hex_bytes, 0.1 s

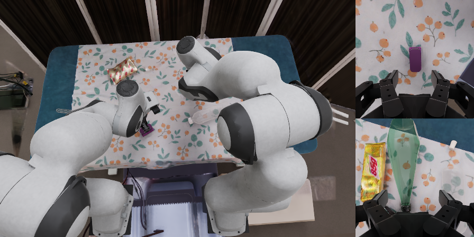R 134 920 548, 34 93 15, 37 1 -93, 85. L -164 950 345, -1 100 1, 51 1 -86, 56. Camera 1077, 0 93 36, 100 1 0

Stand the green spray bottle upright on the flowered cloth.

7F57E08197FF8107ED0007FE7FB7FA80080080056E
